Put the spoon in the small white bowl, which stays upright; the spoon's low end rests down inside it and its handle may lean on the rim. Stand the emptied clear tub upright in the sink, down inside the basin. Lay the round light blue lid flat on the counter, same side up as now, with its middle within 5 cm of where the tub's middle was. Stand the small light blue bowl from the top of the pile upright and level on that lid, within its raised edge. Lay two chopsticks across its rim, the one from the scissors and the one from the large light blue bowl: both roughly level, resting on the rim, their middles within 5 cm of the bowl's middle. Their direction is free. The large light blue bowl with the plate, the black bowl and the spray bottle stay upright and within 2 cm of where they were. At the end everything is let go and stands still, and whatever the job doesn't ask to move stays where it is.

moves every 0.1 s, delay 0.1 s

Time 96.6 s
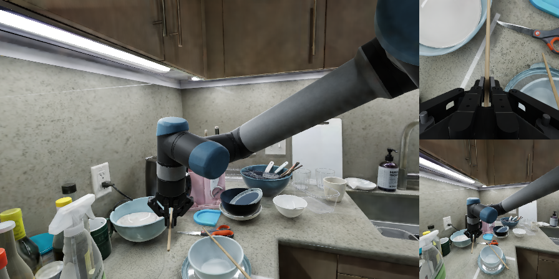C508 R470585386488597519598508517006

R583514445500473492494
R569513453500478494494
R551510464500484495494
R533506476500489497494
R519503486500494499494
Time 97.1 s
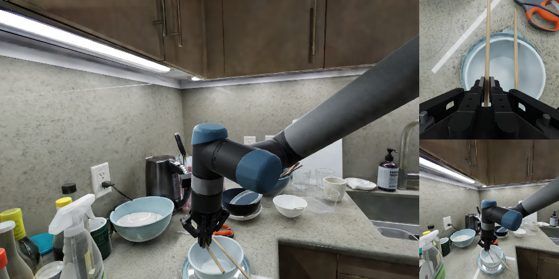C508 R493589371492598516591501542006

R510500493500497499494
R505499497
R503498499
R502498500
hold
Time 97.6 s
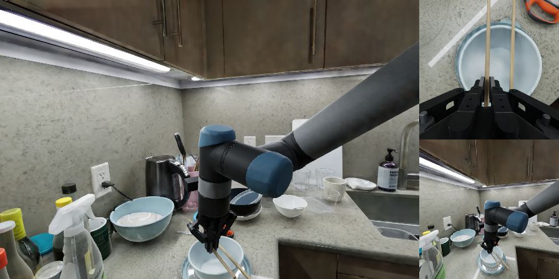C508 R496590368492599515589500545006

hold
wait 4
R500507500
R500513500
R499519500
R499518500
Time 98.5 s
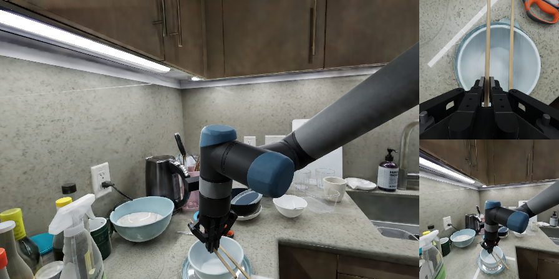C508 R496590368492598516589500545006

R499519500
R500519500
R500516500
R500514500
R500510500500500500516
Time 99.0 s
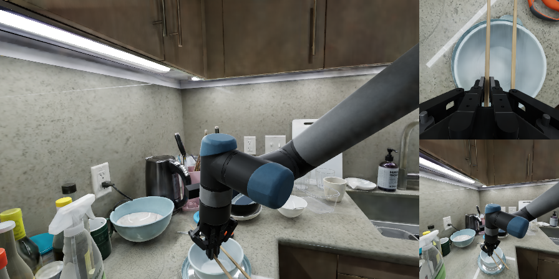C508 R496595368492598516589500545006

R500507500500500500516
R500505500500500500516
R499504500500500500516
R499503500500500500512
R499503500
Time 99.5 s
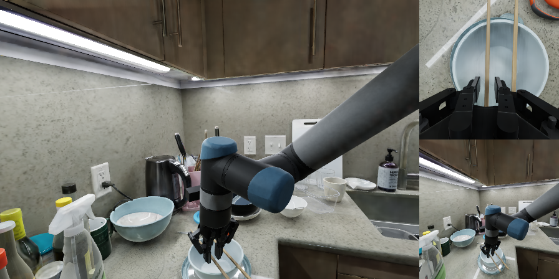C508 R496596368492598516589500545022

R500502500
hold
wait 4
R500493500
R500487500
R500481500
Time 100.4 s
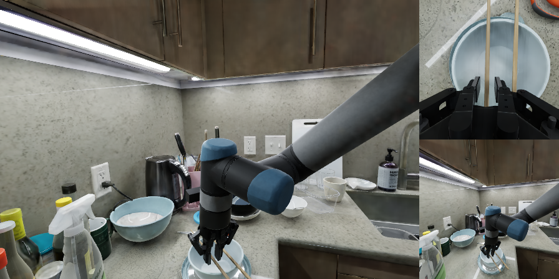C508 R496597368492598516589500545022

R499478500
R499476501500500501540
R499474501500500501540
R499473501500500501540
R499472501501500501540
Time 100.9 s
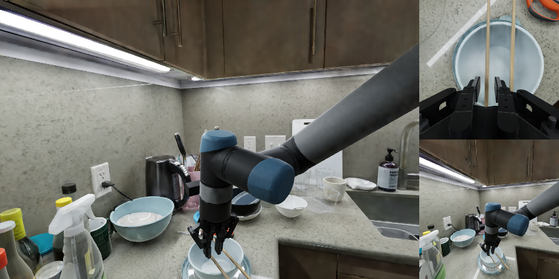C508 R497592368492599515589500545025

R499476501501500500540
R499476501501500500540
R499475501500500500528
R498473501500500500523
R498472501500500501519
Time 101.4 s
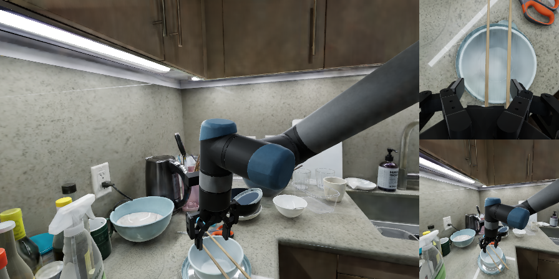C508 R497585368493599516589500545070

R498476501500500501510
R499482501
R499487501
R499491501
R499493501
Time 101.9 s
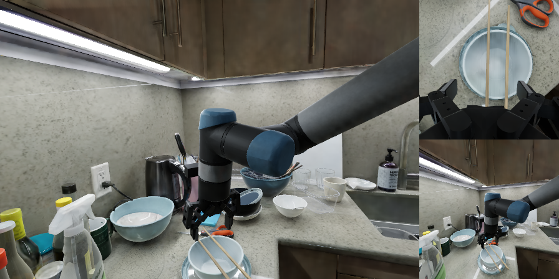C508 R497580368492599515589500545085

R499495501
R499496501
R499497501
hold
hold
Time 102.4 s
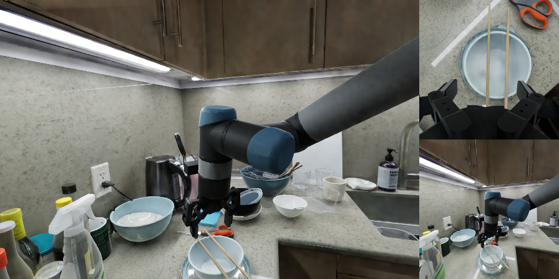C508 R496579368492598515589500545085

hold
hold
hold
hold
hold
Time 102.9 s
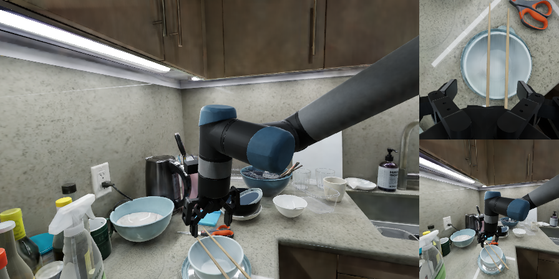C508 R496579368492598516589500545085

hold
hold
hold
hold
hold
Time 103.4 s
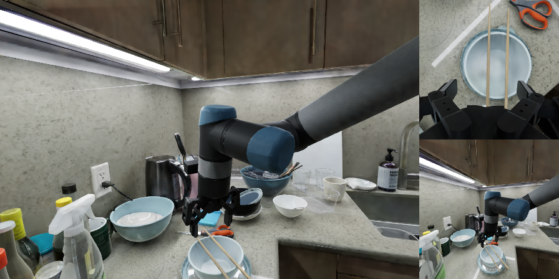C508 R496579368492598516589500545085

hold
hold
hold
hold
hold
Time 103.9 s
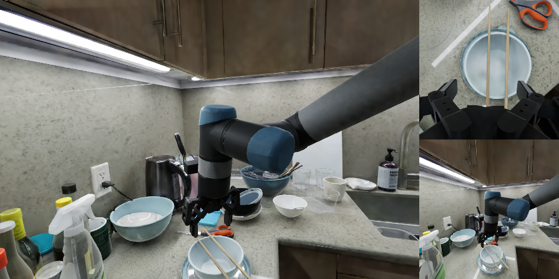C508 R496579368492598516589500545085

done
